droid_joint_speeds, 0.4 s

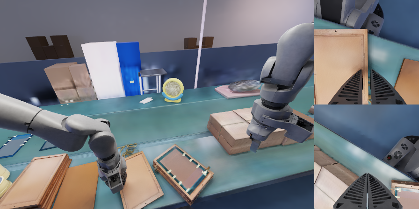R joints 85 -52 -163 -128 -58 61 22, 237 -341 205, 14 -18 -97, -64 73 -22, 0. L joints -45 60 152 -138 19 18 -55, 199 226 36, 9 5 -99, -47 88 0, 22. Base. Camera -115 26 632, 87 3 -50, 1 -100 -4

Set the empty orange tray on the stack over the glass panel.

[0.00, 0.00, 0.00, 0.00, 0.00, 0.00, 0.00, 1.00, 0.01, 0.00, 0.00, 0.01, 0.01, 0.01, 0.01, 1.00, 0.000, 0.000, 0.000]
